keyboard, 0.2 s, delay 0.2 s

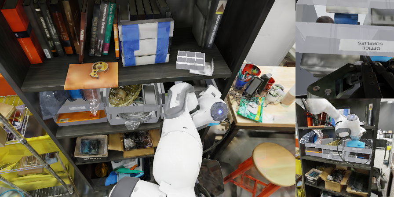R 224 755 612, -6 70 71, -100 0 -9, 0. Camera 1053, 1 77 63, 100 -1 0

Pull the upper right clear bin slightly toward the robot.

> a2 r25 w6 i2
